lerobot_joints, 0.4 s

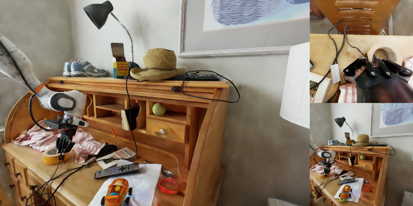R joints 42 40 -28 -107 23 117 -6, 491 156 31, -40 -6 -91, -11 99 -1, 22. Camera 236 -662 454, 77 61 -20, 62 -78 0
{"j1.pos": 42.2, "j2.pos": 40.1, "j3.pos": -28.1, "j4.pos": -107.2, "j5.pos": 23.4, "j6.pos": 117.4, "j7.pos": -6.4, "grip.pos": 25}

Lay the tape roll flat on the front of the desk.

{"j1.pos": 42.2, "j2.pos": 40.9, "j3.pos": -27.9, "j4.pos": -106.6, "j5.pos": 24.1, "j6.pos": 118.1, "j7.pos": -6.5, "grip.pos": 0}
